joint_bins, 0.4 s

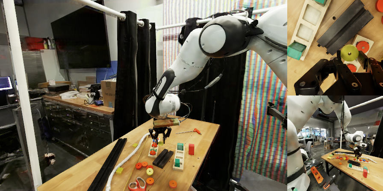R joints 1 36 -11 -110 11 146 16, 613 -98 87, -1 1 -100, 55 84 0, 36. Camera 108 480 561, 72 -65 -22, -68 -73 -5

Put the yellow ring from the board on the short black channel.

126 136 133 122 130 142 122 64
